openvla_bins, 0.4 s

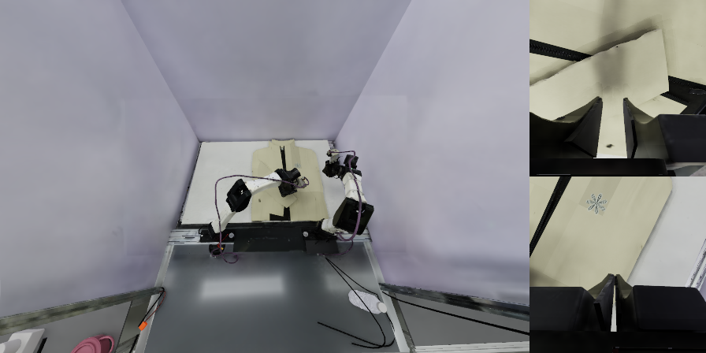R 379 -39 941, -33 -29 90, 90 -37 21, 0. L 128 113 976, 30 41 86, 27 83 -49, 26. Camera 959, -1 -51 -86

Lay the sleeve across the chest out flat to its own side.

128 128 128 128 128 128 0 124 137 136 126 126 128 77
